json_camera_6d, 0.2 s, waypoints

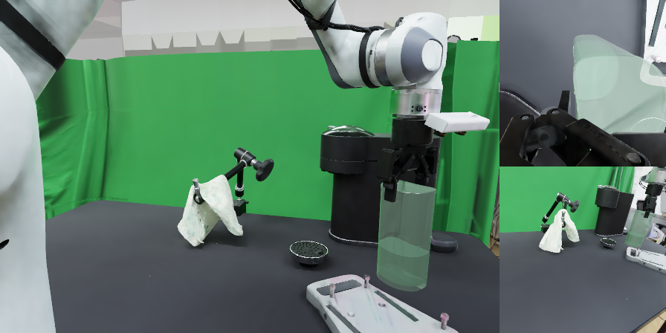R 317 65 677, 0 98 20, -88 9 -47, 83. Camera 388, 0 -98 -20
{"arm": {"position": [0.317, 0.065, 0.677], "rotation": [0.480, 0.174, -0.860, -0.877, 0.093, -0.471], "gripper": 0.083}}

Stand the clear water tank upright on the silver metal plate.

{"arm": {"position": [0.315, 0.065, 0.679], "rotation": [0.479, 0.183, -0.859, -0.878, 0.091, -0.470], "gripper": 0.084}}
